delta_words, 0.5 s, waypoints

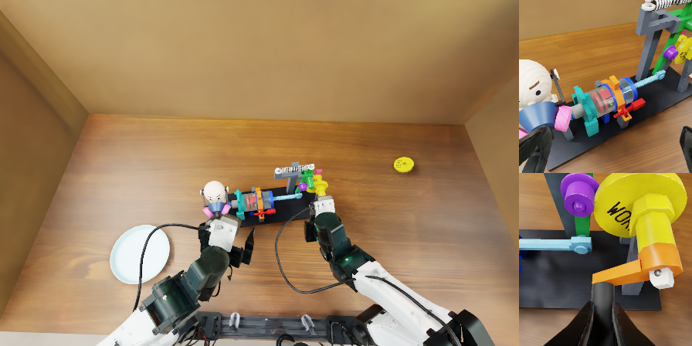R 170 790 294, -12 61 78, 99 2 13, 15. L -63 671 215, 33 42 85, 94 -2 -35, 92. Camera 895, 0 87 49, 100 0 0

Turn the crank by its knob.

R left 5 up 50 tipaway 2 tipleft 1 close 7 L down 1 tipaway 0 open 1
